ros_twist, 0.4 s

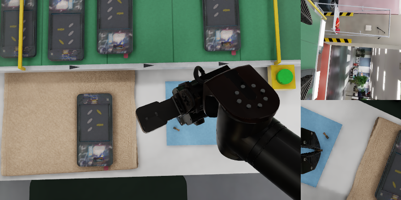R 404 -249 25, -8 18 -98, 93 38 -1, 4. L 497 362 165, 100 9 -4, 9 -99 8, 95. Camera 341 -201 840, 12 2 -99, -2 -100 -3

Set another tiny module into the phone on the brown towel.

right_twist: {linear: {x: -0.075, y: 0.125, z: 0.066}, angular: {x: 0.13, y: 0.04, z: -0.26}}
right_gripper: {position: 0.000}
left_twist: {linear: {x: 0.000, y: 0.000, z: 0.000}, angular: {x: 0.00, y: 0.00, z: 0.00}}
left_gripper: {position: 0.095}
